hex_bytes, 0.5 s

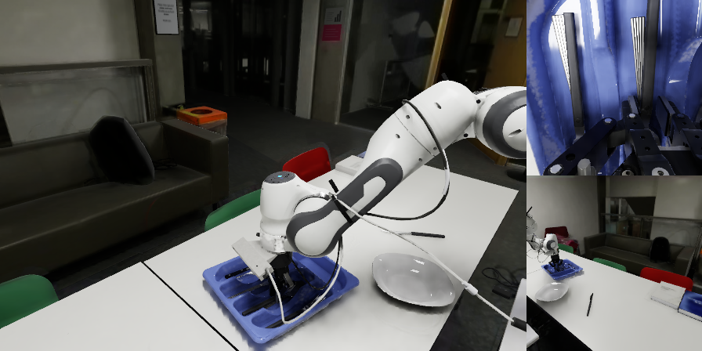R 53 643 670, 2 100 0, -53 1 85, 23. Camera 668, 1 41 91, 100 -3 0

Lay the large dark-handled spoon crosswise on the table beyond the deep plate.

7FB802805800800800B9F
